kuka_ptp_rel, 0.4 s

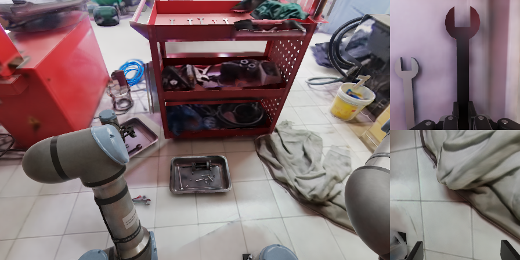R joints -143 -99 -87 -103 103 -56, 223 -717 271, 0 38 -93, 0 -93 -38, 88. L joints -70 -114 -106 -50 90 69, 582 369 30, -1 0 -100, -76 -65 0, 14. Camera -106 -15 959, 69 -3 -73, -3 -100 1

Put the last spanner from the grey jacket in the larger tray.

L: PTP_REL {A1 0.00, A2 -0.48, A3 -0.24, A4 0.72, A5 0.00, A6 0.00}
L: GRIP(0.4)
